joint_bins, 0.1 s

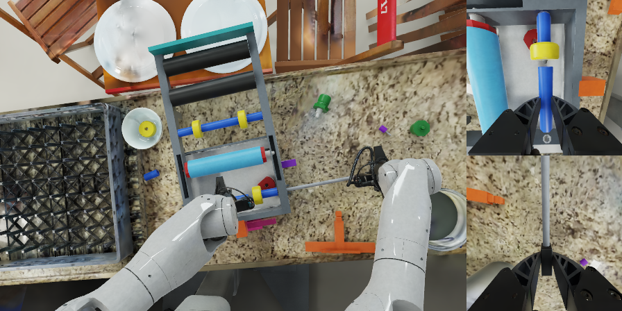R joints -135 54 80 -73 48 -26 50, 429 -480 93, 0 0 -100, 98 20 0, 16. L joints 126 108 -128 -92 -125 40 -31, 345 -78 121, 1 -1 -100, -98 -19 0, 22. Camera 476 -204 1101, 0 12 -99, 1 -99 -12

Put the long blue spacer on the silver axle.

128 128 128 128 128 128 128 0 134 125 126 127 129 129 134 0
